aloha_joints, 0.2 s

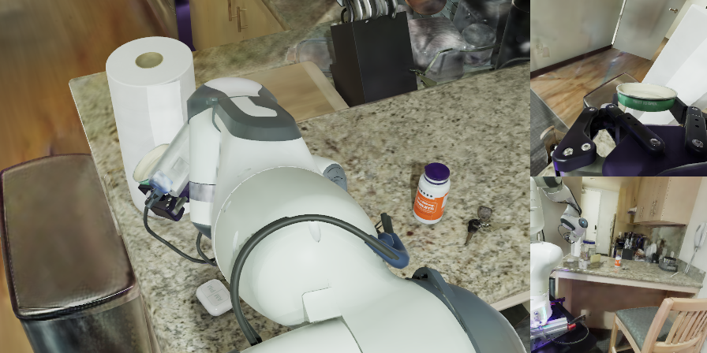R joints 30 -11 9 -138 102 149 42, 432 427 177, 27 85 -45, 95 -15 27, 70. Camera -206 -4 907, 66 27 -70, 38 -93 0
[0.517, -0.190, 0.161, -2.408, 1.783, 2.594, 0.731, 0.81]

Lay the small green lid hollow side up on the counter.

[0.526, -0.040, 0.170, -2.406, 1.873, 2.583, 0.861, 0.35]
